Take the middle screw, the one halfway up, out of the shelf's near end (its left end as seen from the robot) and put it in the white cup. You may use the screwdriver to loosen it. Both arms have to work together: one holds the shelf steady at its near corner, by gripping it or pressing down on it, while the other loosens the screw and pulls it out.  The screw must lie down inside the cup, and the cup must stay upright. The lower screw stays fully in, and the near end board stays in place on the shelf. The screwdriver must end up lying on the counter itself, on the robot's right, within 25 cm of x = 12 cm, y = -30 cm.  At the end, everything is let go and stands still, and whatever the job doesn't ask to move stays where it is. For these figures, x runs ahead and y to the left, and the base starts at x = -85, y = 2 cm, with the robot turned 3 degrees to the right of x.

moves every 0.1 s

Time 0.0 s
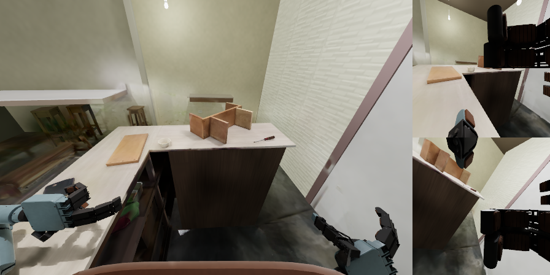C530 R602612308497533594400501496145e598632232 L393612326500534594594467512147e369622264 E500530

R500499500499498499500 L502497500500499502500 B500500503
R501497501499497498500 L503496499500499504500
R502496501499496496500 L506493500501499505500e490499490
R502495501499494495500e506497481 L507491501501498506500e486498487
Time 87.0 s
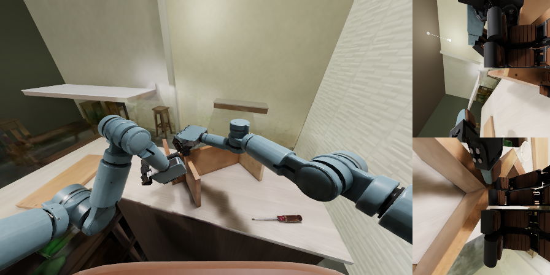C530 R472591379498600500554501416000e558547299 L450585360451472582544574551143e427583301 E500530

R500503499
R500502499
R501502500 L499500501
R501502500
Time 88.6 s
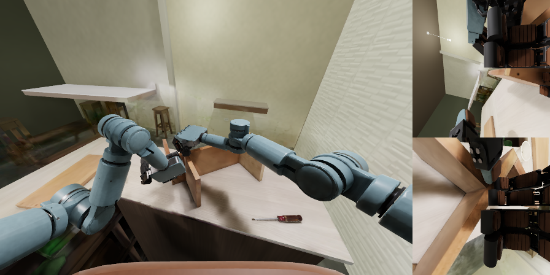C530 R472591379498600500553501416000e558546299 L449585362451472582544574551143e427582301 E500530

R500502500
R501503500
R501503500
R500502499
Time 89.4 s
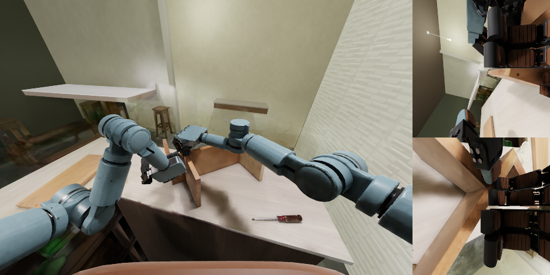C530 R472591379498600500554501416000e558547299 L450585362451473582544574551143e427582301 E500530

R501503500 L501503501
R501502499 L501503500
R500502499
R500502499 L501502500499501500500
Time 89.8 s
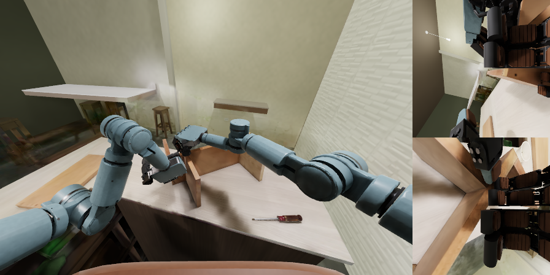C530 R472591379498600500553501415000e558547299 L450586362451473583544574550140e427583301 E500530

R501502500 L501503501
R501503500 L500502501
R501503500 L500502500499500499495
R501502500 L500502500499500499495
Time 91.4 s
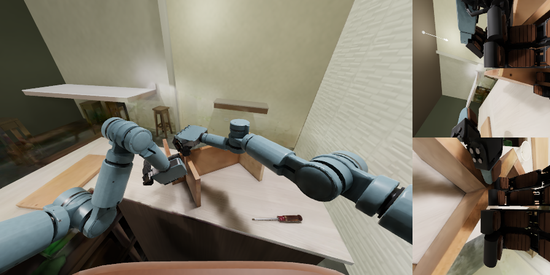C530 R472591379498600500553501415000e558547299 L451588362452475584546575548132e428584300 E500530

R501503500
R501503499
R501502499
R500502500
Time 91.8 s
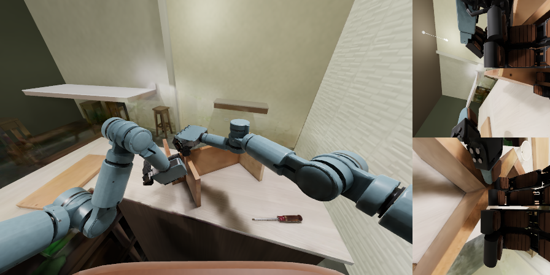C530 R472591379498600500553501415000e558546299 L451588362452475584546575548132e428584300 E500530

R500502500
R501503499
R501503499
R500502500
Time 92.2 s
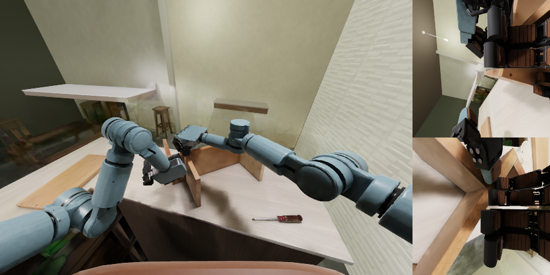C530 R472591379498600500553501415000e558547299 L451588362452475584546575548132e428584300 E500530

R501502500
R501502500
R501503499
R501503499
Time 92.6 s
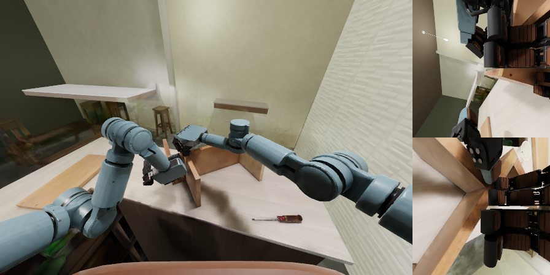C530 R472591379498600501553502415000e558547299 L451588362452475584546575548132e428584300 E500530

R500502499
R500502500
R501502500
R501503500
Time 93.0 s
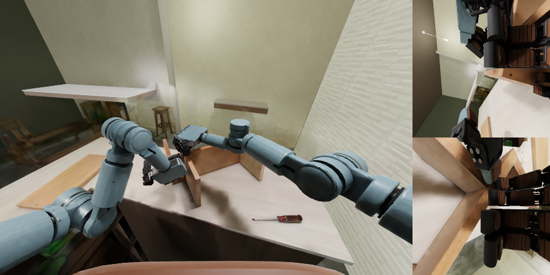C530 R472591379498600501553501415000e558547299 L451588362452475584546575548132e428584300 E500530

R501503500
R500502499
R500502499
R501502500
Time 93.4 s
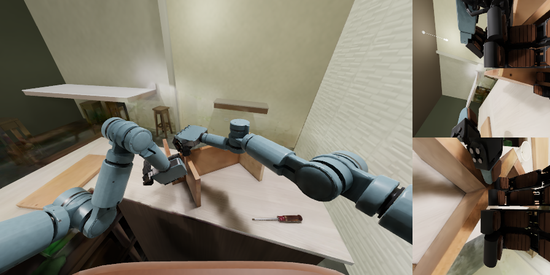C530 R472591379498600500553501415000e558547299 L451588362452475584546575548132e428584300 E500530

R501502500
R501503499 L499500500
R501503499 L498499500
R500502500 L499501500499500500495
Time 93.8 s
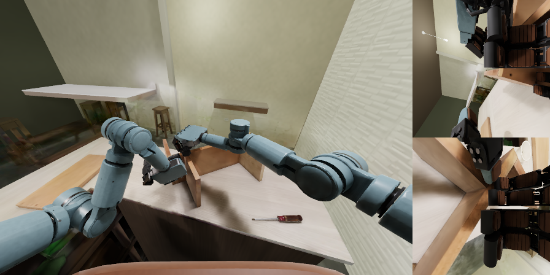C530 R472591379498600501553501415000e558546299 L450588362452476585546575548132e428584300 E500530

R500502500 L500502500499500500495
R501502500 L500502500
R501503499 L500502500499500499500
R501503499 L500502500
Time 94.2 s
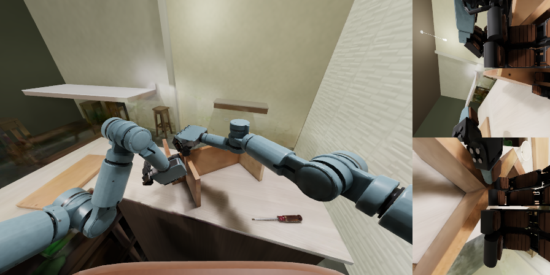C530 R472591379498600501553502415000e558547299 L450589362452477585547575547128e428584300 E500530

R500502499 L500503500
R500502500
R501502500 L500501500499500500495
R501503500 L500502500499500500495
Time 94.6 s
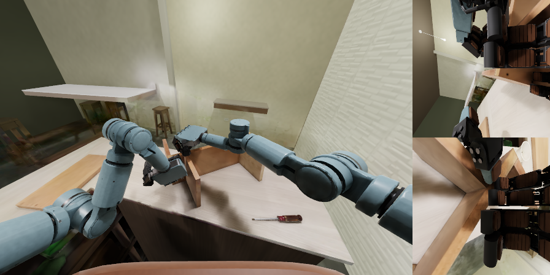C530 R472591379498600500553501415000e558547299 L451590362453478585547576546124e428585300 E500530

R500503499 L500502500
R500502499
R501502500 L501501500499500500500
R501503500 L501502500
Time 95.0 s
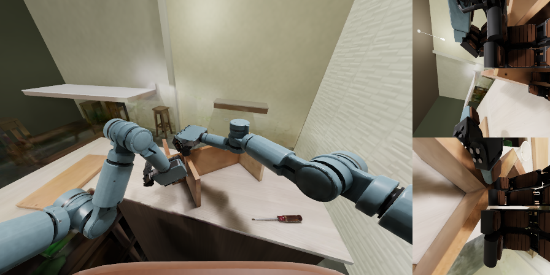C530 R472591379498600500553501415000e558547299 L451591362452479585547576545121e428585300 E500530

R501503500 L500502500499500499500
R501502499
R501502499
R500502500
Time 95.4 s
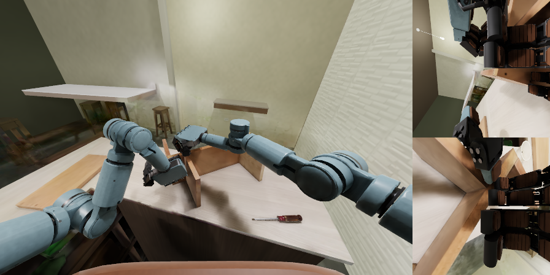C530 R472591379498600500553501415000e558546299 L451591362452480585547576545121e428585300 E500530

R500502500
R501503499
R501503499
R500502500
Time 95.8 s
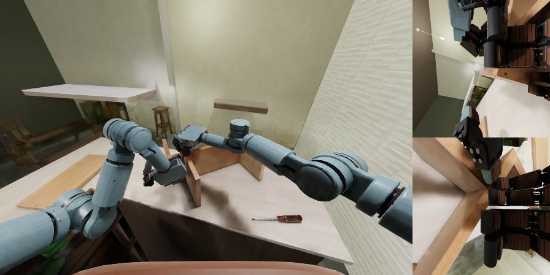C530 R472591379498600500553501415000e558547299 L451591362452480585547576545121e428585300 E500530

R500502500
R501502500
R501502500
R501503499
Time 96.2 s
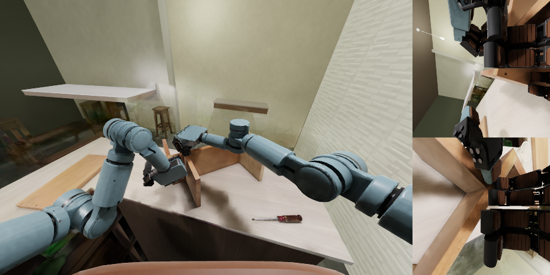C530 R472591379498600501554501416000e558547299 L451591362452480585547576545121e428585300 E500530

R501503499 L500500501
R501502500 L500500502
R500502500 L500502501500501500495
R500503499 L500503500
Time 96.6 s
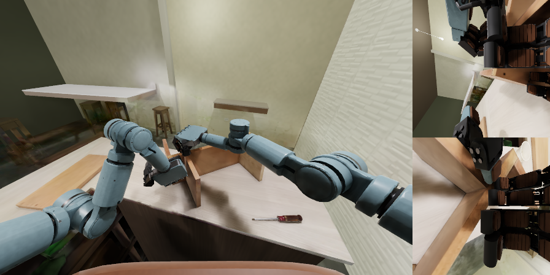C530 R472591379498600501553501415000e558547299 L451592362453480586548576544118e428585300 E500530

R501502499 L500502500499500500500
R501502499 L501501501
R501503500 L500502501
R500502500 L500502500
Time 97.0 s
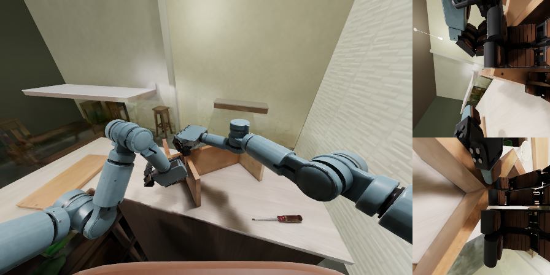C530 R472591379498600500553501415000e558547299 L451593362453481586548577543115e428585300 E500530

R500502499 L501502500499500500496
R501503499 L501502501
R501502500 L500502501499500499500
R500502500
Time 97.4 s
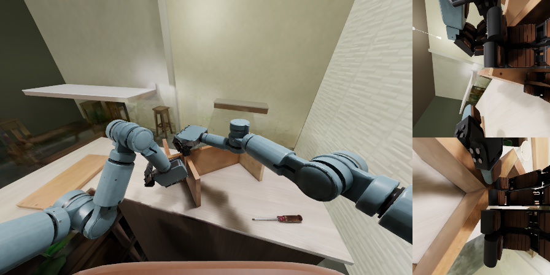C530 R472591379498600500553501415000e558547299 L451593363453483586548577542111e428585300 E500530

R500503499 L500501500
R501503499 L500502500
R501502500 L501502500499500500500
R501502500
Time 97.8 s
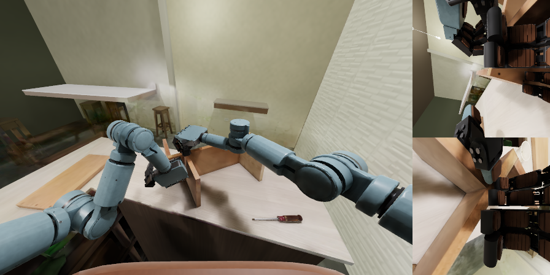C530 R472591379498600500553501415000e558547299 L452594363453483587549577541108e428585299 E500530

R500503499 L500501501500500500496
R500503499 L500502501
R501502500 L501502500499501500500
R501502500
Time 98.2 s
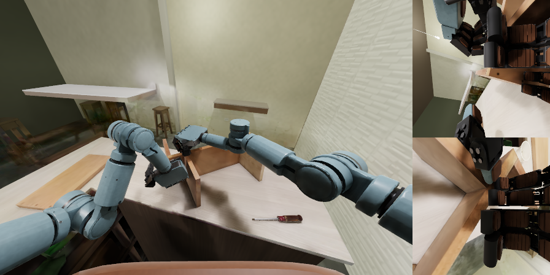C530 R472591379498600500553501415000e558547299 L452595363453484587549577540105e428585299 E500530

R501503499
R501502499
R500502499
R500503500
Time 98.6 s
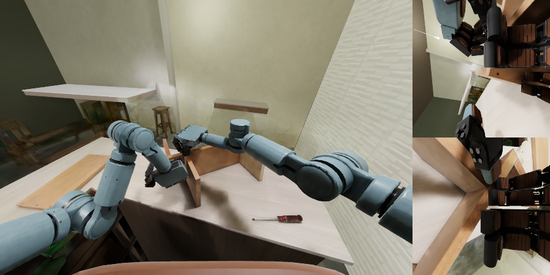C530 R472591379498600500553501415000e558546299 L452595363454484587549577540105e428585299 E500530

R500503500
R501502499
R501502499
R501502500
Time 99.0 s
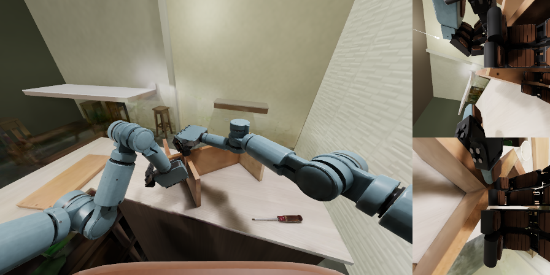C530 R472591379498600501553501415000e558547299 L452595363454484587549577540105e428585299 E500530

R501503500
R500503499
R500502499
R501502500
